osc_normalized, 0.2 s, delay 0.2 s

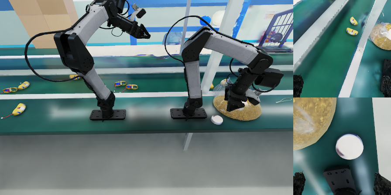R -39 -401 119, 8 7 -99, -96 28 -6, 78. L 227 9 380, 26 -82 -51, -93 -36 10, 90. Camera -525 2 587, 76 1 -65, -1 -100 -2

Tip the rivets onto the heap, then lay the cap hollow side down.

[0.078, -0.167, 0.068, -0.237, 0.058, 0.103, -0.67, 0.000, 0.000, 0.000, 0.000, 0.000, 0.000, -0.90]
